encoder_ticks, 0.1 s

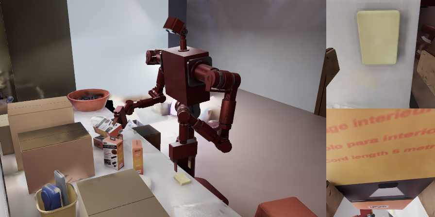R joints 100 -76 -97 -84 87 45 16, 441 -164 123, 62 74 -25, -23 -13 -96, 52. L joints 73 84 -69 -122 -12 129 63, 257 401 82, 0 0 -100, -100 1 0, 74. Base. Head 0 60. Camera 926 1548 889, -41 -85 -34, -90 44 0
3190,1186,939,1089,3035,2560,2232,52,2884,3008,1265,665,1916,3519,2765,74,0,0,2048,2048,2730

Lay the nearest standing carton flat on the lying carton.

3192,1188,941,1097,3042,2561,2230,41,2884,3008,1265,665,1916,3519,2765,74,0,0,2048,2048,2729
